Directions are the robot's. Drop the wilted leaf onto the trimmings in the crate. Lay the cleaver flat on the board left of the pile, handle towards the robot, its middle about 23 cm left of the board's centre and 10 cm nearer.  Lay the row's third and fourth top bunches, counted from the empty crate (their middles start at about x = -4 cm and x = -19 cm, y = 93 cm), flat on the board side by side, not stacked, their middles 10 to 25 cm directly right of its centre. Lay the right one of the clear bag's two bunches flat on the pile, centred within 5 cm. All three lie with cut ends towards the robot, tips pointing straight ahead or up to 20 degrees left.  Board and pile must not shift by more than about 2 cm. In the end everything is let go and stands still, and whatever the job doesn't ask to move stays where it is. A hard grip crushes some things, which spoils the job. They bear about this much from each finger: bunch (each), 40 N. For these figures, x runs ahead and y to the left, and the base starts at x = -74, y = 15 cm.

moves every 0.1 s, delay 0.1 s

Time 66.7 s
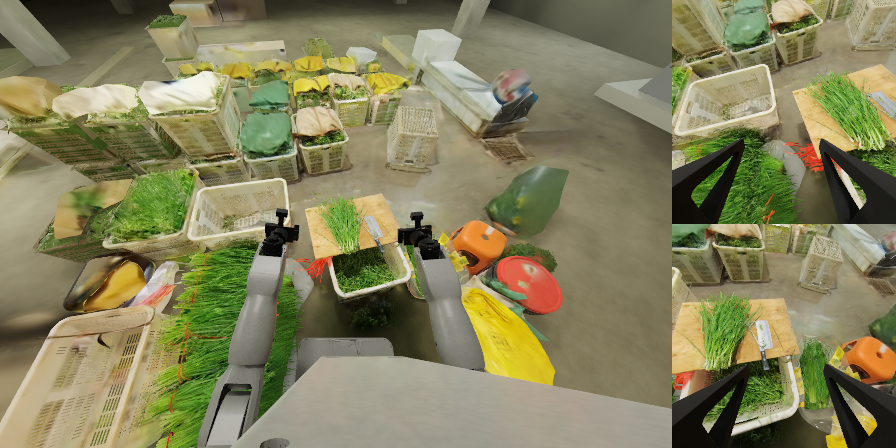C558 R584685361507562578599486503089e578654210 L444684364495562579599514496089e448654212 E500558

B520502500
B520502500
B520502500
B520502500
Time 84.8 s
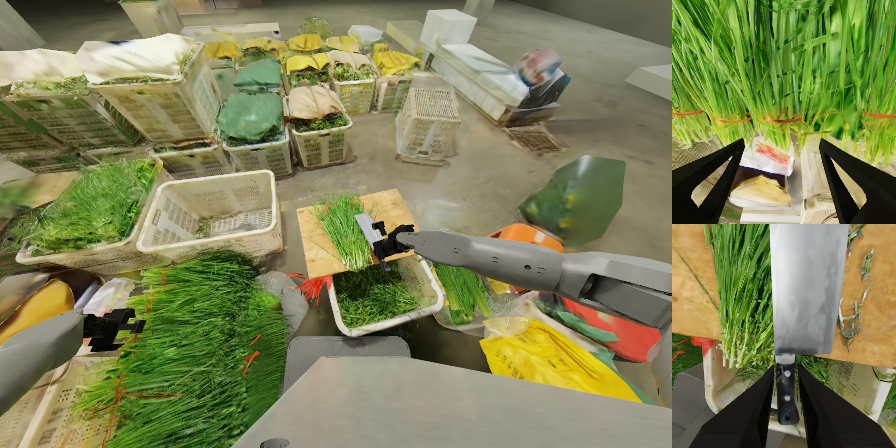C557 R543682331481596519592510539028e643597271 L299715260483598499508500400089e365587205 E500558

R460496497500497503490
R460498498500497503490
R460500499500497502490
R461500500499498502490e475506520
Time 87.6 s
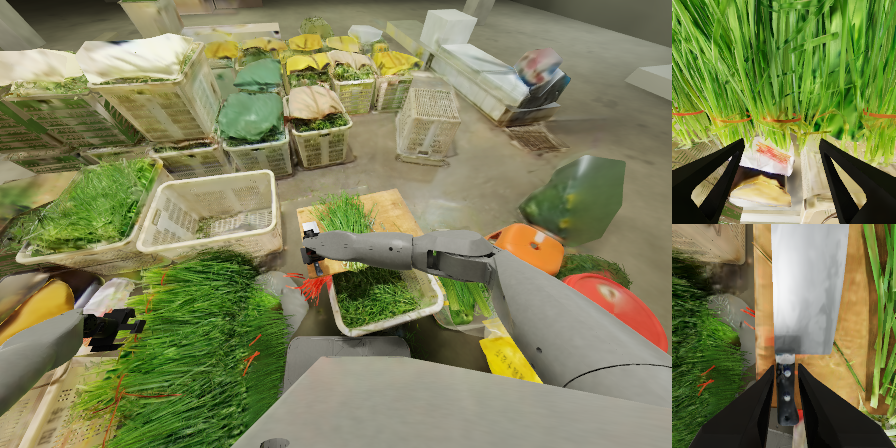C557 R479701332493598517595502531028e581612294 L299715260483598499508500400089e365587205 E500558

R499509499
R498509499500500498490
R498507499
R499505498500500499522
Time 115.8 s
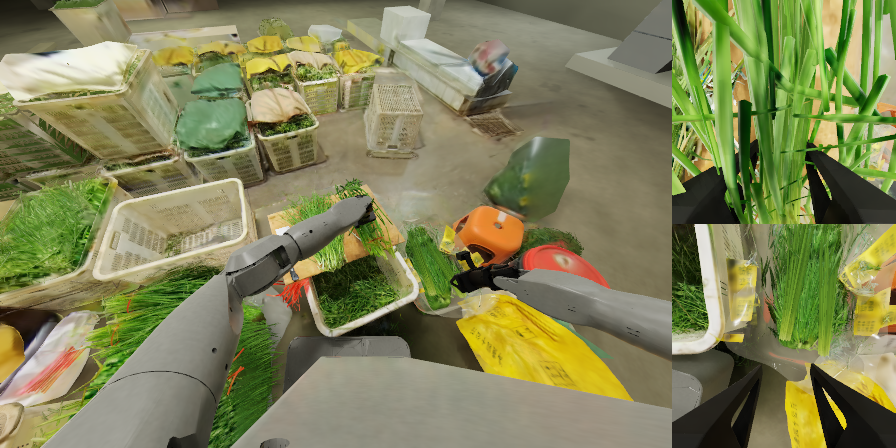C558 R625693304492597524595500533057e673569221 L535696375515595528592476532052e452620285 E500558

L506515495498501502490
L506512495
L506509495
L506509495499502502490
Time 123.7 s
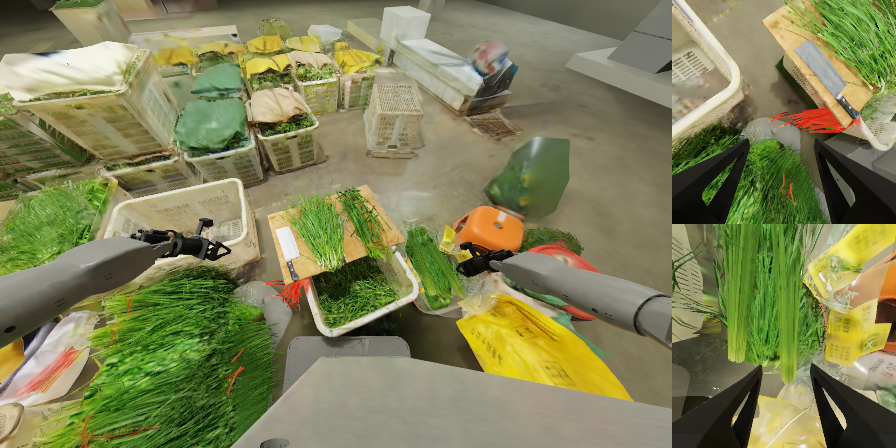C558 R651717325492597522593500537057e664586238 L388672325539587531589474463077e357562219 E500558

L465505482501500502500
L465506482
L465505482
L464505482501501501500
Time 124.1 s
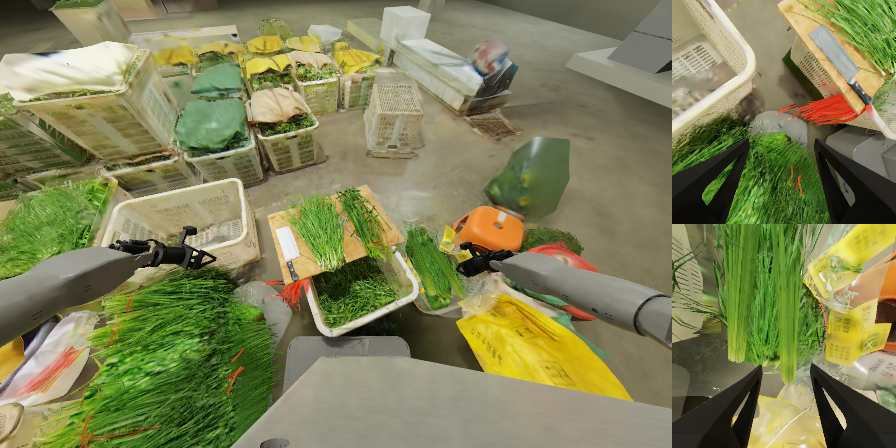C558 R651717325492597522593500537057e664586238 L376674318538587532589475462077e356559215 E500558

L464505481
L464506482
L465506481
L465506481501501501500
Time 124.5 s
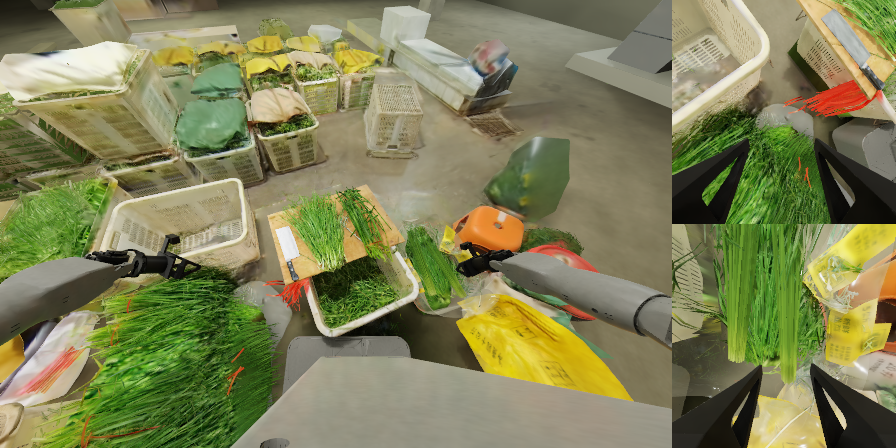C558 R651717325492597522593500537057e664586238 L363676311538587532589475461077e356557212 E500558

L466505481
L466506480501501502500
L467506479
L468506478500502502500
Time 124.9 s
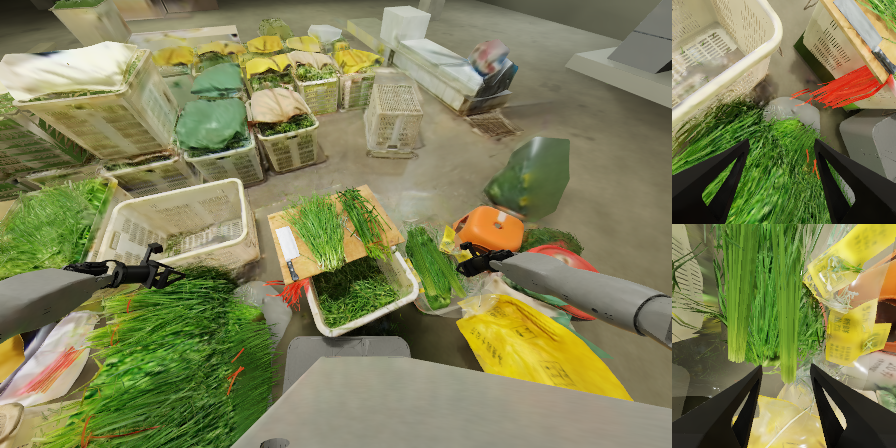C558 R651717325492597522593500537057e664586238 L350678303538587533588477459077e355556211 E500558

L468506477499502502500
L469506477499502502500
L470507476499503502500
L472508474499503503500
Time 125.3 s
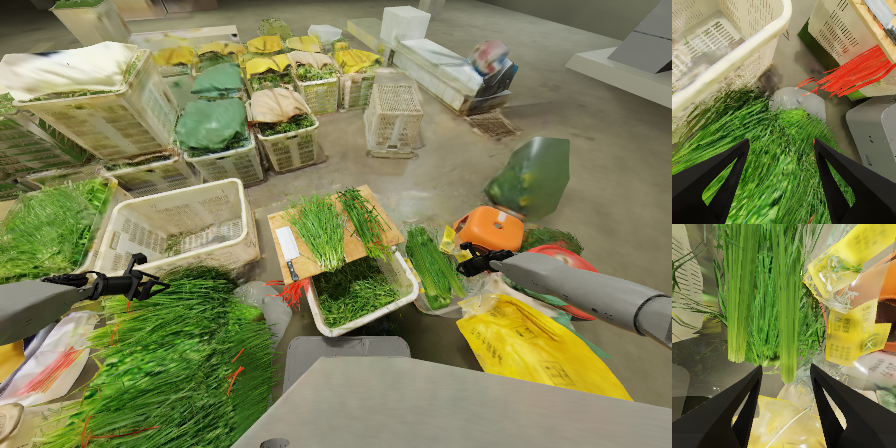C558 R651717325492597522593500537057e664586238 L339680294537588530587478456077e355556210 E500558

L474508473499504503500
L475508473498504502500
L475508472498504502500
L475509471498504503500
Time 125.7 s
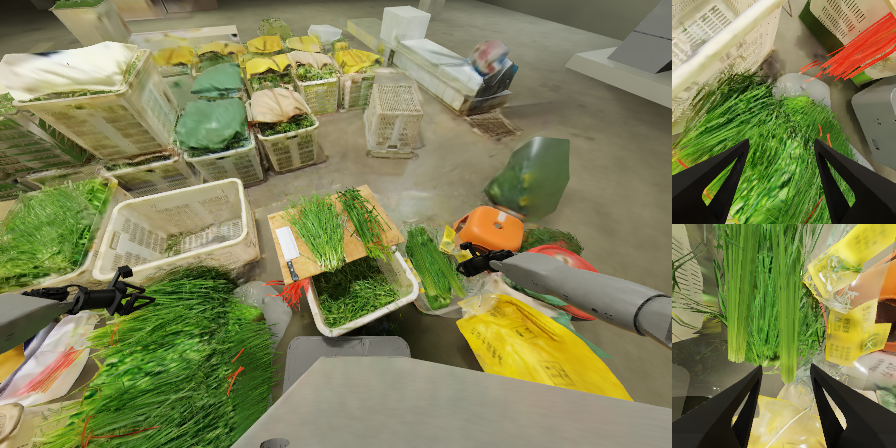C558 R651717325492597522593500537057e664586238 L328683283535590526586480453077e355556209 E500558

L478510470498505503500
L481510469497506504500
L482510469497506504500
L483510470497506503500
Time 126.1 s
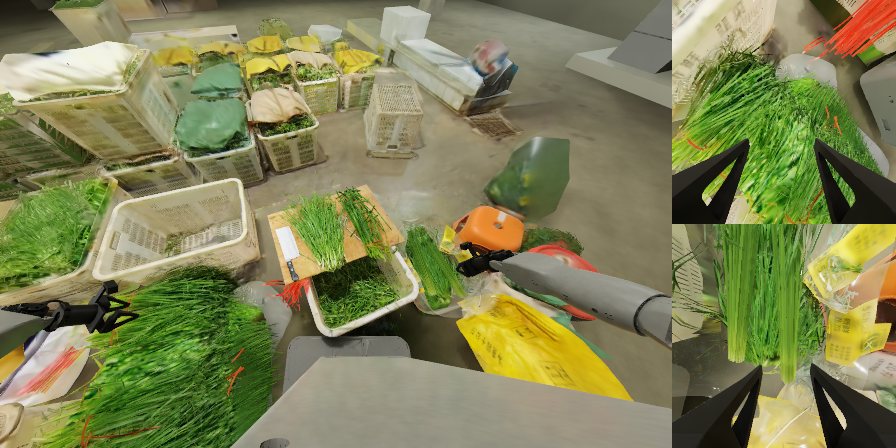C558 R651717325492597522593500537057e664586238 L320686271532592520583482447077e355556208 E500558

L484510468497506504505
L486511467497507505505
L487510467497507504500
L488510466497507504500
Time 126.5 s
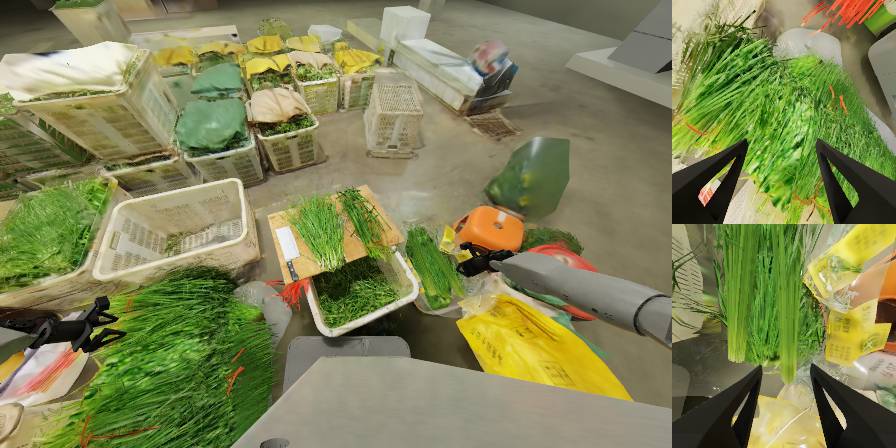C558 R651717325492597522593500537057e664586238 L314691258529595513579484440081e355557207 E500558

L488510466497508505500
L489510465497508505500
L492510465497508505500
L492510465497508506500
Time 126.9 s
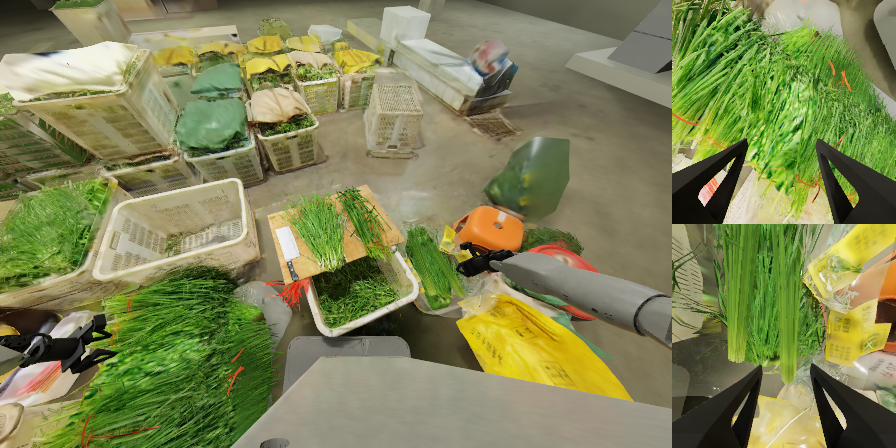C558 R651717325492597522593500537057e664586238 L310695244523597506573487432081e355556206 E500558

L492509464497508506500
L494509464497509506500
L495510464497509506500
L496510464497509505505
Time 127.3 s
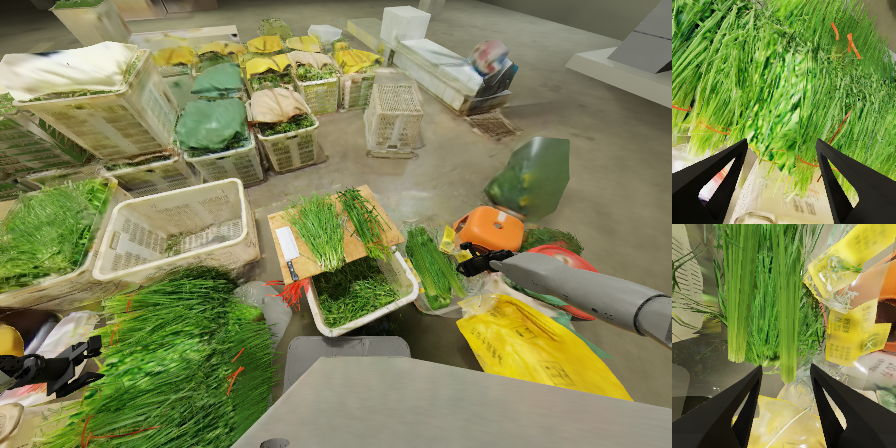C558 R651717325492597522593500537057e664586238 L306699230513599500565491425081e355555204 E500558

L495509465497508506505
L495509464497509506500
L496510464498509506500
L495510463498509506500
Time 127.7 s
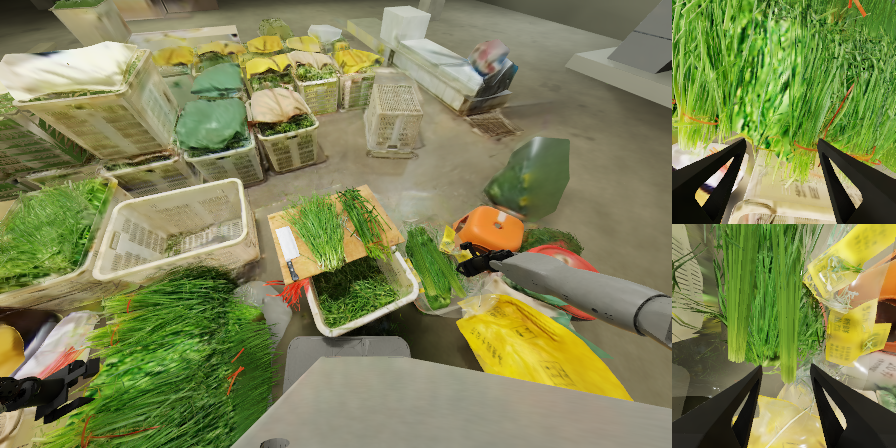C558 R651717325492597522593500537057e664586238 L303702216503600496556495417085e355554203 E500558

L496511463498509506500
L496511465498509506500
L498511467498508505500
L501509479499505503500
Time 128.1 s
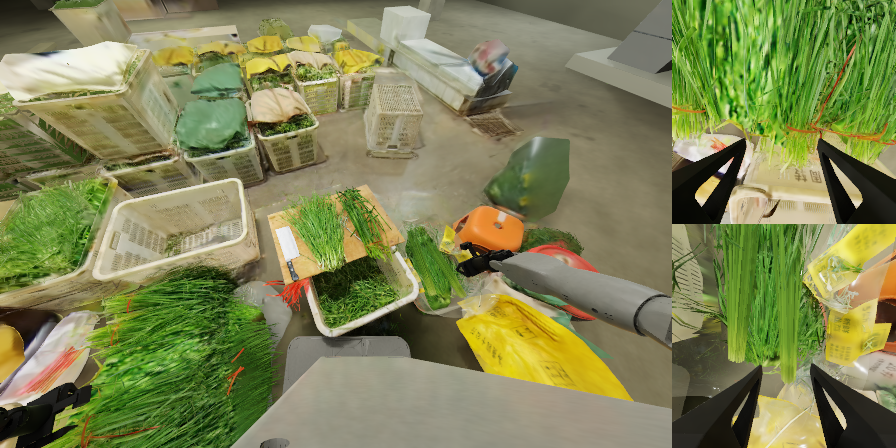C558 R651717325492597522593500537057e664586238 L300705202492600494545498411085e355555202 E500558

L501508482499504502505
L499507483500505503505
L499507484500505503500
L500506483499503502500
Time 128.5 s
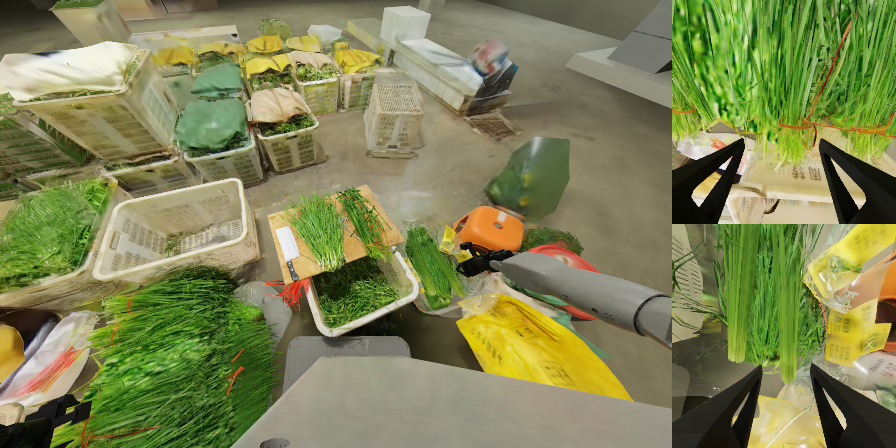C558 R651717325492597522593500537057e664586238 L300708195488599494540499408088e356556202 E500558

L499504491499502502500
L500504494500502501500
L499504494500502501500
L500504492499502501500
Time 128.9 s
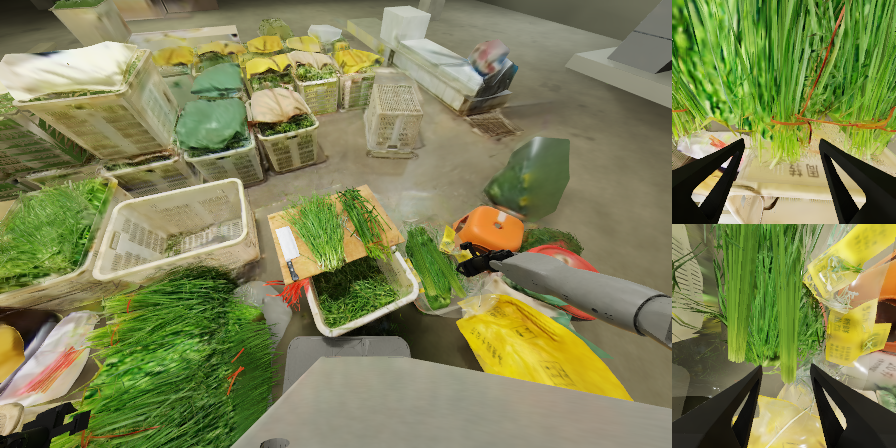C558 R651717325492597522593500537057e664586238 L300709192486599494538500407088e356557202 E500558

L500504492499502501500
L499504493500502502500
L499504493500502501500
L501503495
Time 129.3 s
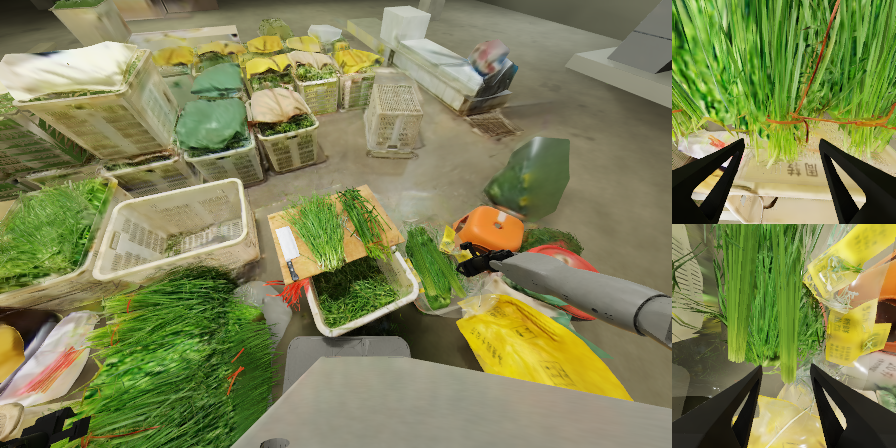C558 R651717325492597522593500537057e664586238 L299710189484599494535500406088e356558202 E500558

L501502498
hold
hold
R500508503501500501500 L505507502
R500515505502499501500 L509514504500502500500
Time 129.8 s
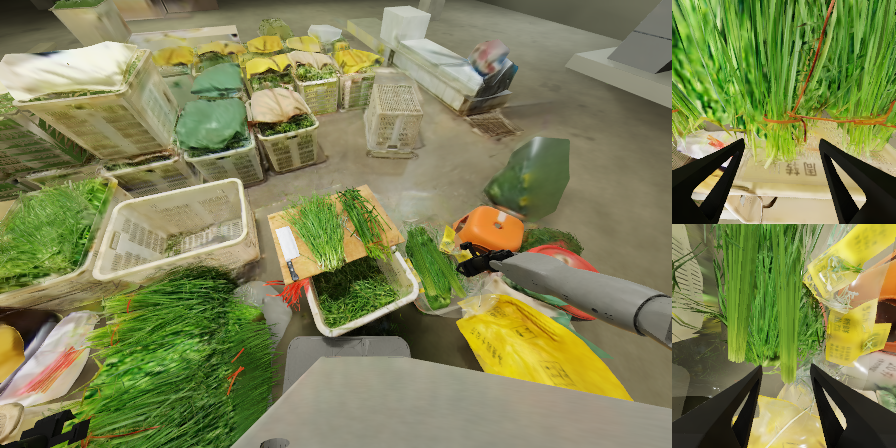C558 R651717326491597522593500537057e663587239 L300710188484599494535500406089e356560202 E500558

R501524508503498501500 L515523506
R497531509503498502500 L519529508501502500500
R496535507502498502500 L521532509501502499500
R495534505502498501500 L520532508
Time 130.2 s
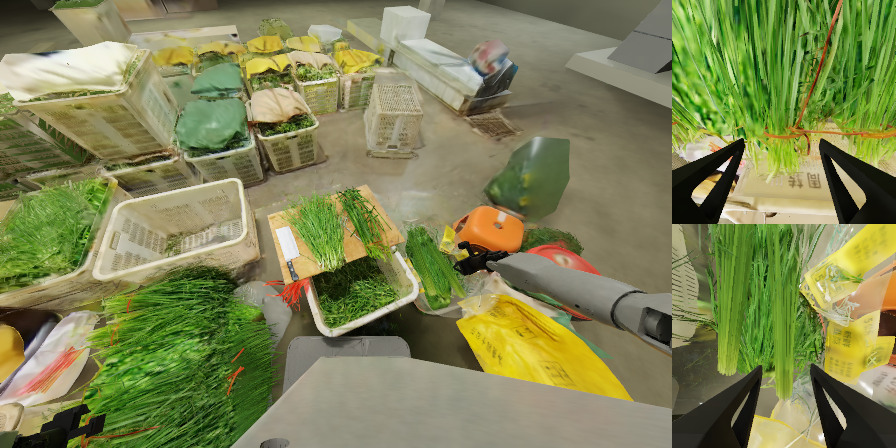C558 R652726331488596527592500539057e659593242 L306719191484599495532501405089e357565203 E500558

R496531505502499501500e482528506 L514533505500502500500e507530494
R497528504502499501500e482527504 L508534503e509533490
R499529498 L504539496e512541487
R500527495 L501544488e517550485
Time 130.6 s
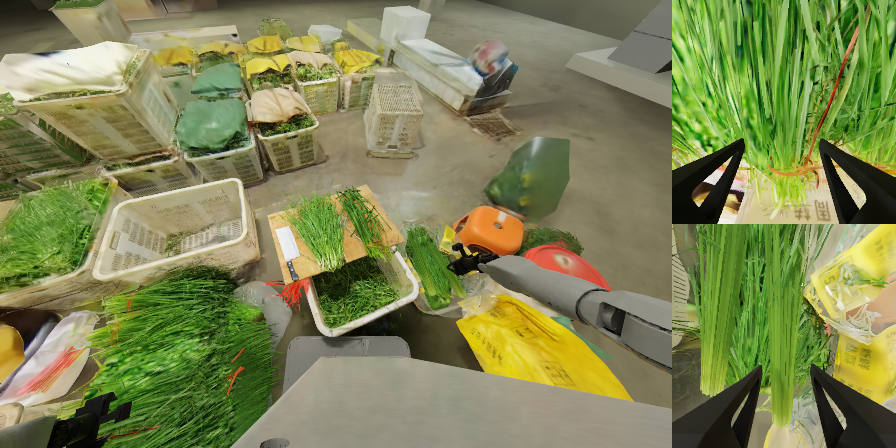C558 R651735333487594530591500541057e652602246 L309728197484599498531503405089e359575203 E500558

R499524497500500500500 L501544485e519552485
R498521500 L508545485e520552487
R498520499501500501500 L511539488e519544490
R498520498 L510528490
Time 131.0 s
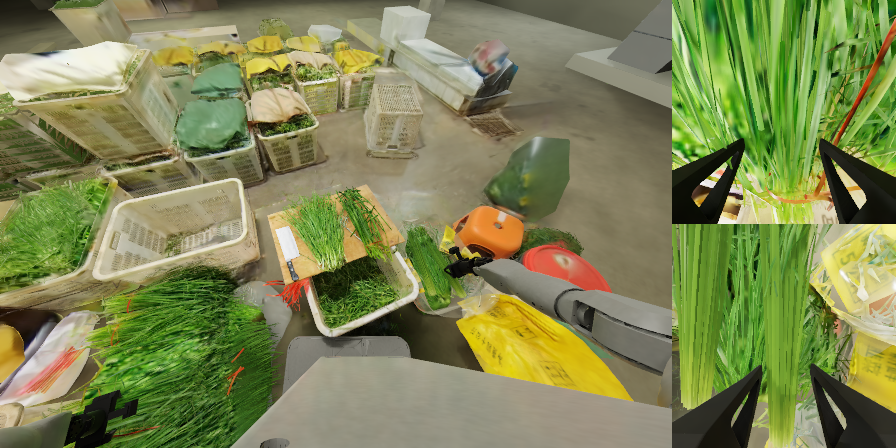C558 R651743334486594531591500541057e647608248 L307741193481598495530501405089e364587200 E500558

R499513496500500500492 L506515497499500498492
R499507497499500500492 L502506502500500499492
R499503499500500500485 L497500502500500501485
R500502499500500500485 L497500501500500501485
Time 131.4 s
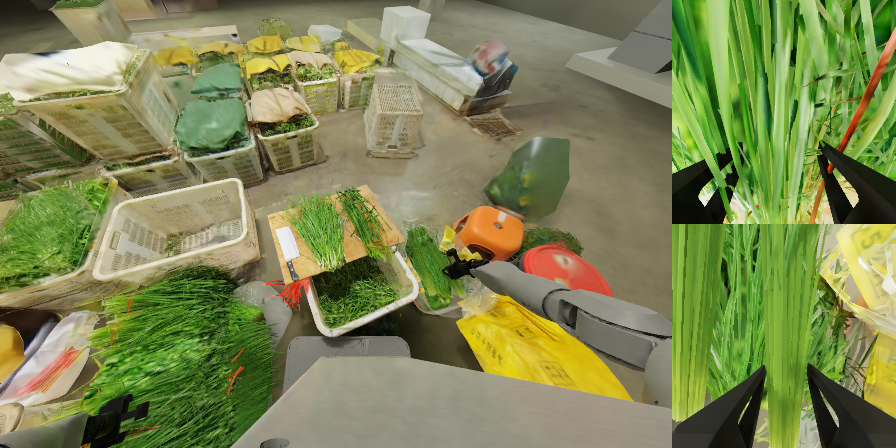C558 R650746333486594531591500541046e644610249 L310745192485599496530500405076e367594198 E500558

R501502498500500500485 L498500501500500500485
R501502499500500500485 L500501500499500500485
R500502499500500500492 L500500500499500500485
R500502499500500500492 L500501500500500500485
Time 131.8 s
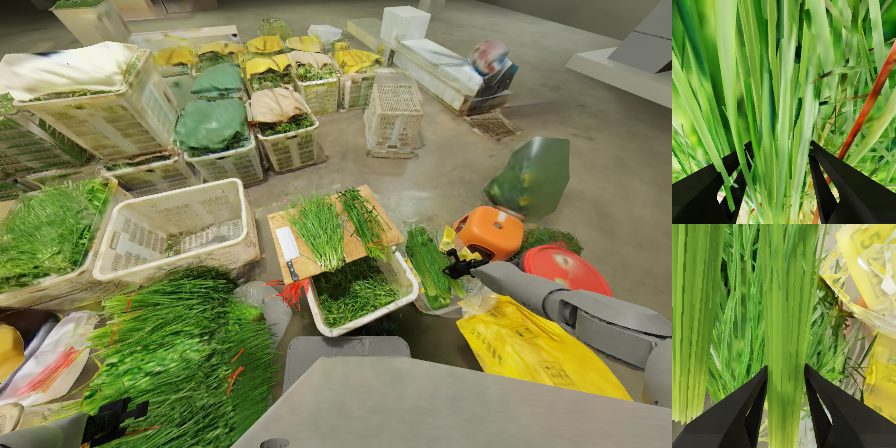C558 R650746333486594531591500541043e644610249 L310745193484599496530501405059e367594198 E500558

R501501499500500500492 L499501499500500500485
L500501500500500500485
L499500501500500500485
L499500500500500500492
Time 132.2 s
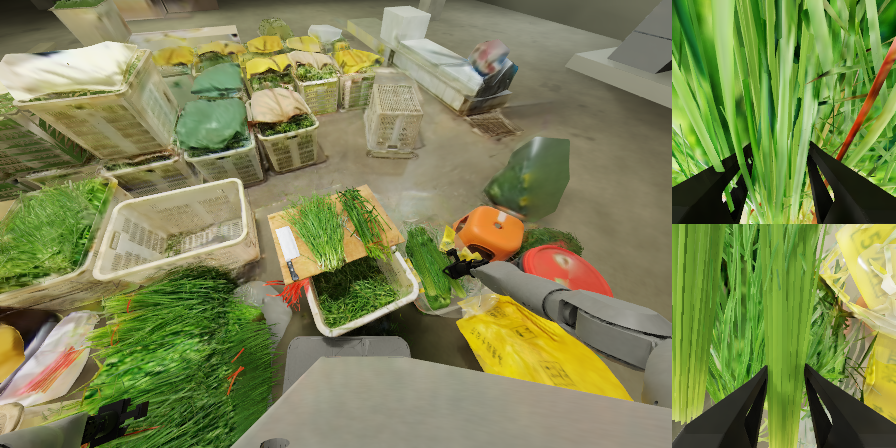C558 R650746333486594531591500541043e644610248 L310745192484599495530500405055e367594198 E500558

L501501500500500500492
L501502500500500500492
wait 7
R500494499 L499493501
R500488498 L499485501501500499490
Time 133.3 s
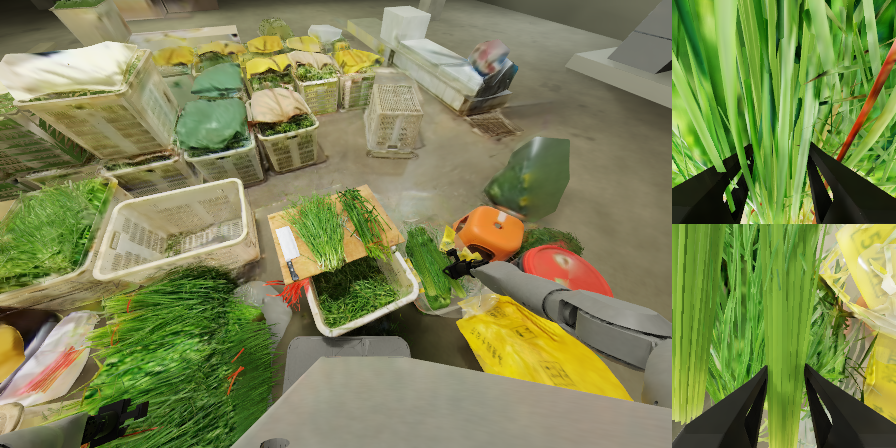C558 R650745333486594531591500541043e646609248 L310745192484599495531500405054e366591199 E500558

R502477499 L496472501
R506470500 L493463501501500498490
R509465502 L485456499501500499490
R509461506 L484455499501500499490
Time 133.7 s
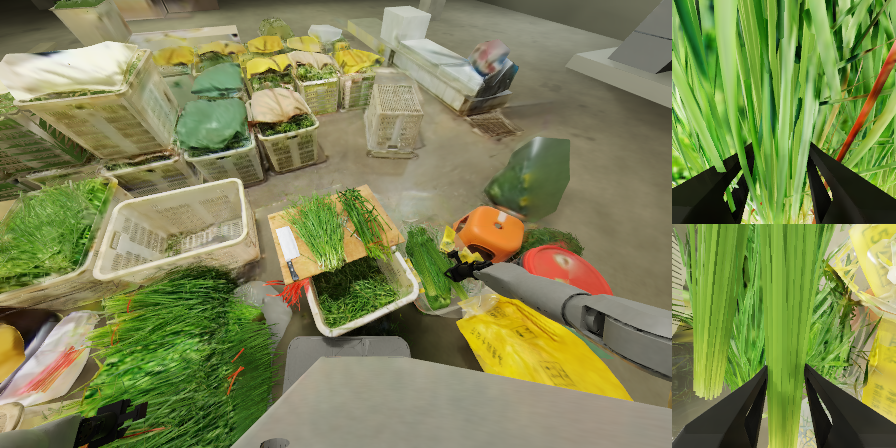C558 R649739327485595528591502542043e652603243 L314736193489599496531500405053e362581200 E500558

R506460508 L489458500501500498490
R504462507e518479485 L495461502501499497490
R504469506e513485487 L497463507501497496490
R503477503 L497464512501496495490
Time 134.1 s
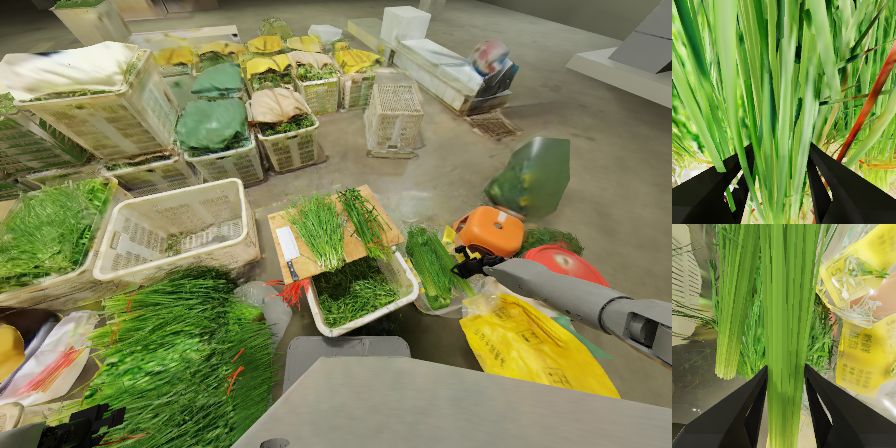C558 R650724330485594530591501542043e659595239 L313722194493600497532499405053e357567201 E500558

R503490498 L496467519501495495490
R501495501 L495471525502495496490
R501498502 L496481522502496497490
R501498504 L498486520502497497490
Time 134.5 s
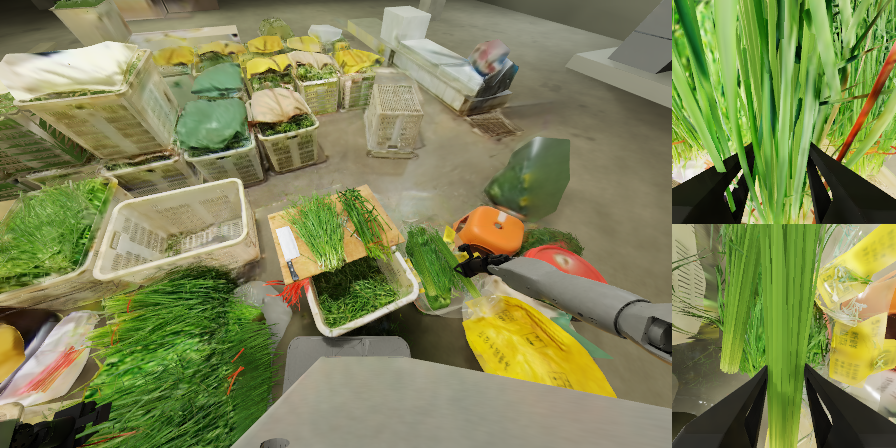C558 R651723328486595529591501542043e661593237 L312712200499600496538497407053e356557202 E500558

R502497505 L501489517502496497490
R502497505 L501489515502496497490
R501498504 L499490514501497497490
R501498504 L497491512
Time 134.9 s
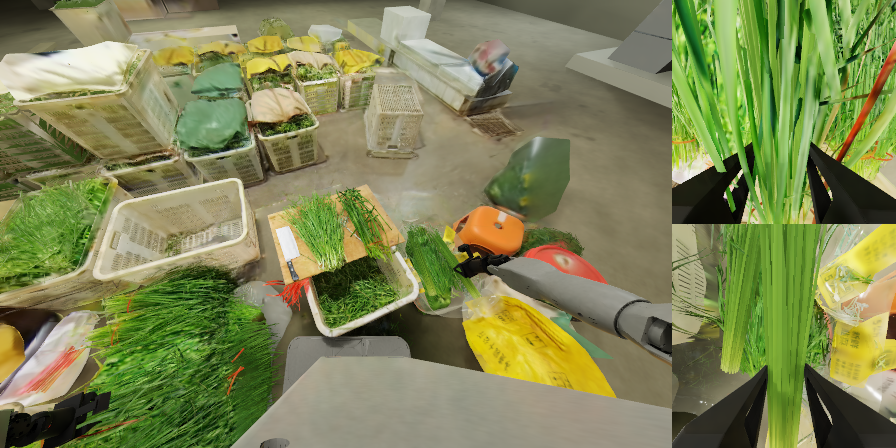C558 R651723328486595529591501542043e661592237 L314709203504600496542495409053e355555203 E500558

R501498504 L496492512502499499490
R500498503 L497492510502498498490
R500499502 L498492509501498498490
L497492511501498499490
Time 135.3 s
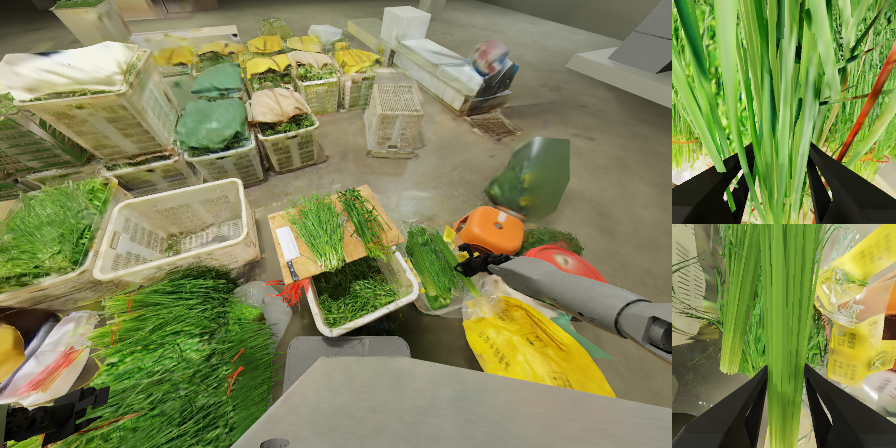C558 R651722329486594530591500542043e661592237 L315708206506600497544495410053e355554203 E500558

L497492512502498499490
L496493510
L497495506
L498497503
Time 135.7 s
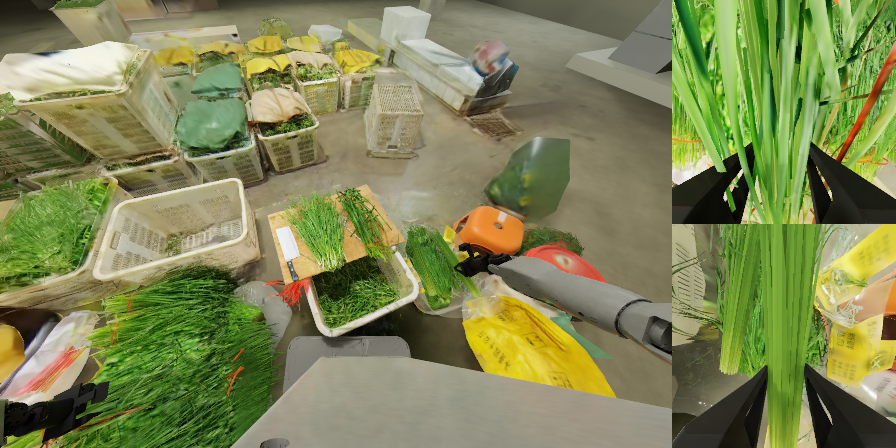C558 R651722329486594530591500542043e661592237 L314706208506600498545495411053e355553203 E500558

L497497504
L497497504
L497497503
L497497503
L497498502
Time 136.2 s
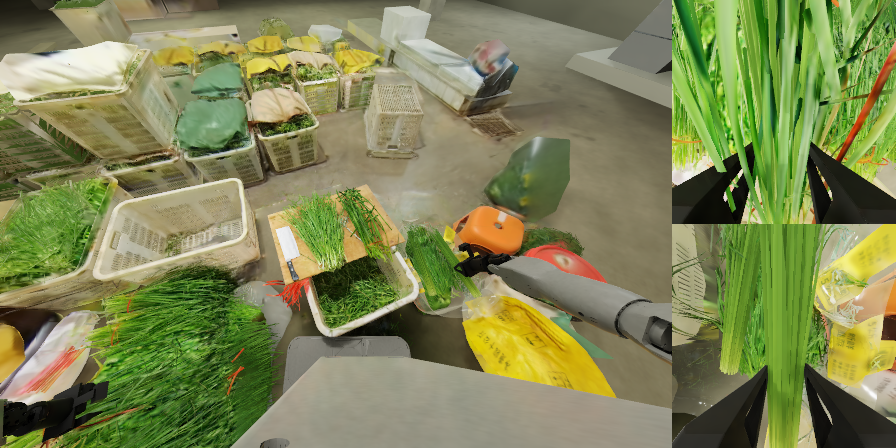C558 R651722329486594530591500542043e661592237 L314706209507600498545495411053e355553203 E500558

L498499501
hold
hold
hold
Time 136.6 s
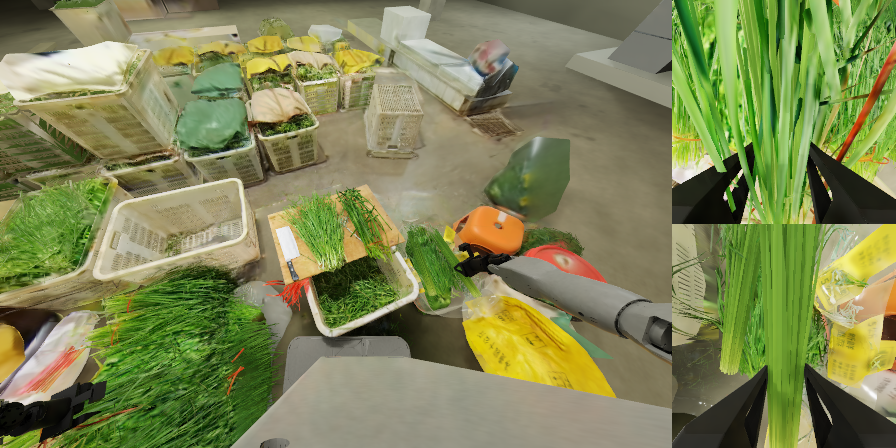C558 R651722329486594530591500542043e661592237 L313705209507600498545496411053e355552203 E500558

L502497515500496497490
L502492529500492495490
L500493529502494496490
L497492531503494497490
L499491529501492495490
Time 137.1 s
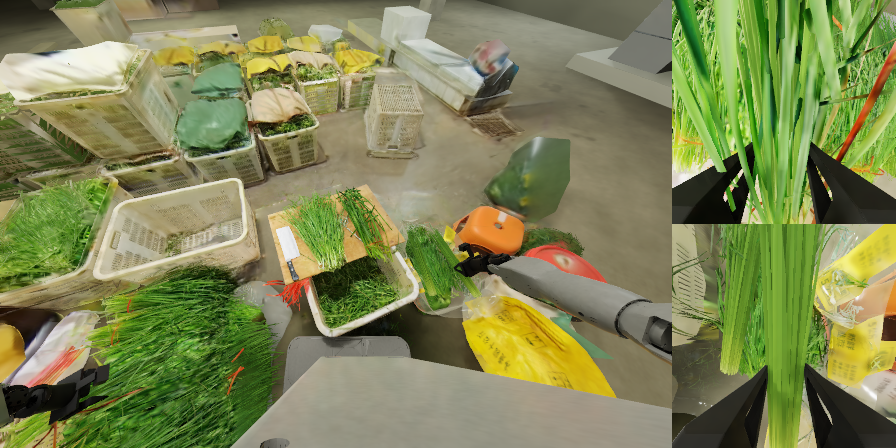C558 R651722329486594530591500542043e661592237 L315703221513599501553494416053e355552204 E500558

L501490531500491495490
L500490538502491495490
L500490541503490495490
L500491537502491495490
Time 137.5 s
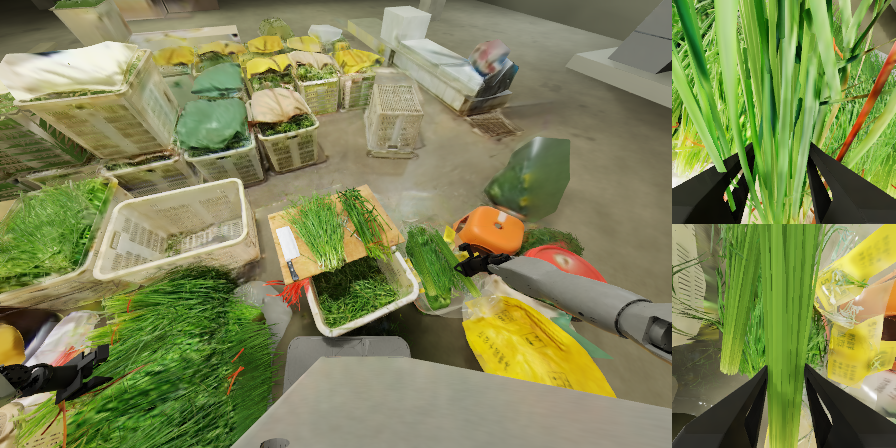C558 R651722329486594530591500542043e661592237 L315698233522598505564489424053e355553205 E500558

L503493535502491495490
L506493535502491495490
L507493536502491495490
L508492537503492495490
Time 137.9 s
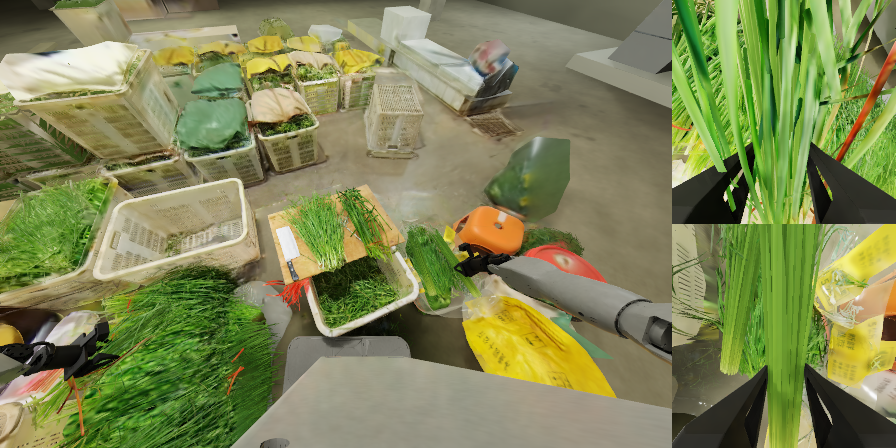C558 R651722329486594530591500542043e661592237 L316694246527596509572486432053e355554206 E500558

L508492538503492495490
L510492536503492495490
L512493537503492495490
L515492536503493495490
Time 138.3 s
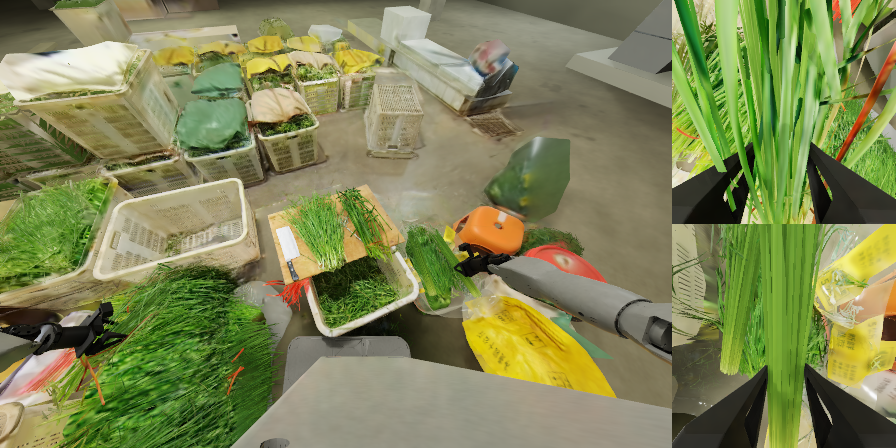C558 R651722329486594530591500542043e661592237 L319690260531594516579484441053e355555208 E500558

L517492536503493495490
L519492536503494495490
L522492535502494495490
L521492535502494496490
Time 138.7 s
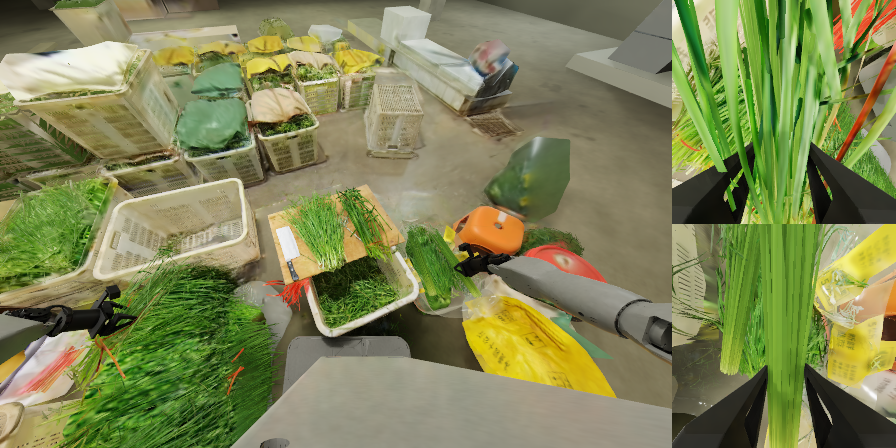C558 R651722329486594530591500542043e661592237 L324687273534592522583481448053e355555209 E500558

L523492535503495496490
L525492534503495497490
L526492533503495497490
L527491531502496497490
